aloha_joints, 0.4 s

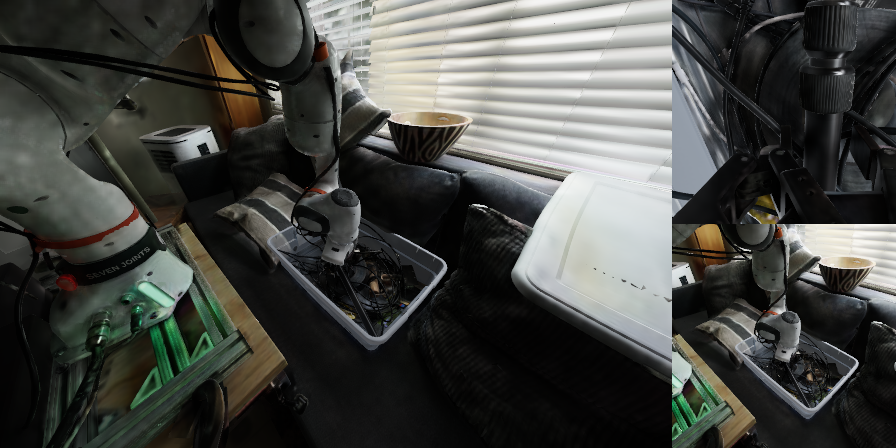R joints -24 61 13 -121 47 183 46, 434 -98 -236, 5 15 -99, 93 -36 0, 47. Camera 101 -474 369, 52 60 -61, 72 -69 -6
[-0.416, 1.066, 0.219, -2.120, 0.815, 3.201, 0.811, 0.54]

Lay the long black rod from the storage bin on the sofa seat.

[-0.416, 1.067, 0.219, -2.120, 0.811, 3.201, 0.811, 0.49]
